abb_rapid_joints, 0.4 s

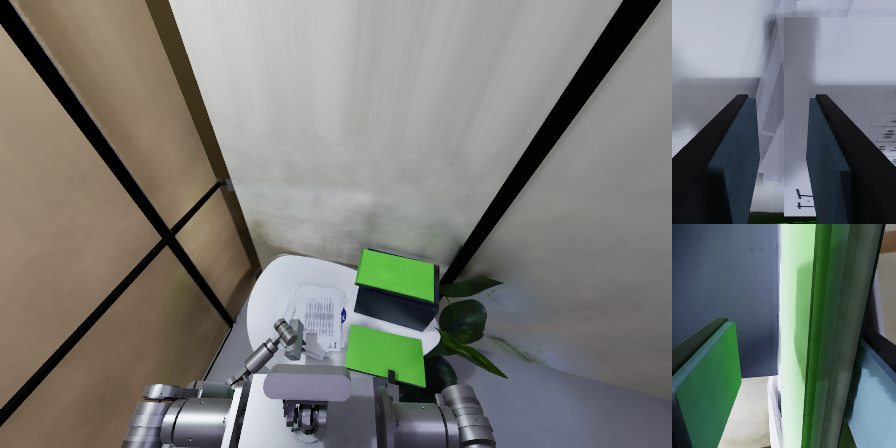R joints 76 -85 26 41 -103 -81 58, 219 -319 41, 96 -18 -20, -20 4 -98, 39. L joints -96 -111 135 -86 1 94 -137, 324 94 72, 0 -24 -97, 100 -1 0, 19. Camera -55 -36 1362, 67 -1 -74, 2 -100 3
T_ROB_R: MoveAbsJ [76.0,-85.4,26.3,40.6,-103.4,-80.7,57.9], vmax, fine, tool0;
T_ROB_R: g_MoveTo 39.5;
T_ROB_L: MoveAbsJ [-96.1,-110.6,134.8,-85.7,0.5,94.5,-136.7], vmax, fine, tool0;
T_ROB_L: g_MoveTo 19.5;

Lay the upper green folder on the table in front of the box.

T_ROB_R: MoveAbsJ [64.0,-76.3,32.9,75.7,-89.5,-61.8,29.9], vmax, fine, tool0;
T_ROB_R: g_MoveTo 36.6;
T_ROB_L: MoveAbsJ [-97.4,-107.5,138.4,-86.3,-2.9,93.3,-140.5], vmax, fine, tool0;
T_ROB_L: g_MoveTo 18.6;
